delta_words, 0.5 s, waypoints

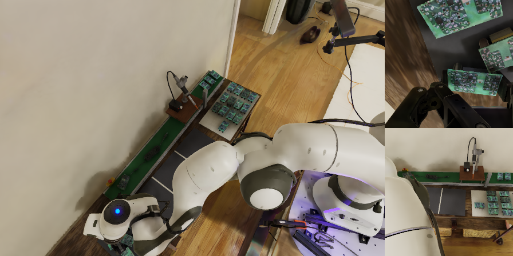R -315 972 69, -32 94 -15, 64 10 -76, 61. Camera 993, 0 86 51, 100 0 0

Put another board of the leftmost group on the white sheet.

R right 24 up 56 away 30 tipaway 1 cw 2 tipright 1 close 40
